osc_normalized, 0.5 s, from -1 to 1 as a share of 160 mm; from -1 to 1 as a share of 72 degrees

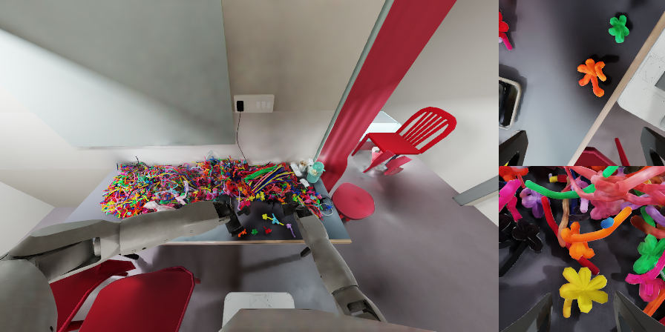R 607 -180 29, 61 18 -77, 28 -96 0, 49. L 444 141 134, 10 -17 -98, -87 -49 -1, 89. Base. Camera 157 61 899, 69 1 -73, 0 -100 -1

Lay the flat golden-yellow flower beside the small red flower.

[0.060, 0.011, -0.054, 0.002, -0.003, 0.001, 0.03, 0.000, 0.000, 0.000, 0.000, 0.000, 0.000, -1.00, 0.000, 0.000, 0.000]
